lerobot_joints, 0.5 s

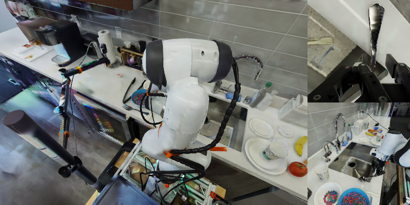R joints 13 3 20 -169 34 181 -45, 313 152 216, 11 8 -99, -69 72 -2, 35. Camera -223 -43 1052, 55 34 -76, 52 -86 0
{"j1.pos": 12.7, "j2.pos": 2.6, "j3.pos": 20.4, "j4.pos": -168.9, "j5.pos": 33.7, "j6.pos": 180.6, "j7.pos": -45.2, "grip.pos": 40}

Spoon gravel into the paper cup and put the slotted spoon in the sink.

{"j1.pos": 7.4, "j2.pos": 10.1, "j3.pos": 25.0, "j4.pos": -166.0, "j5.pos": 35.4, "j6.pos": 184.9, "j7.pos": -48.9, "grip.pos": 41}
